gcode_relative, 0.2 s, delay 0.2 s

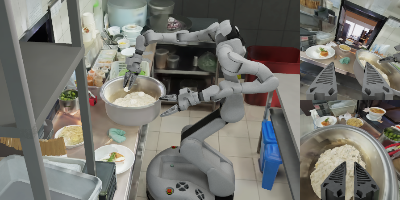R 484 -65 169, 27 48 -83, 87 -49 0, 31. L 218 261 239, 93 0 -36, 13 -94 33, 119. Base. Camera 66 2137 1491, 10 -84 -54, -99 -12 0

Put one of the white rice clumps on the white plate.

T1 G91 G1 X1.5 Y-26.0 Z8.8 A0.0 B0.2 C-1.9 S30.4
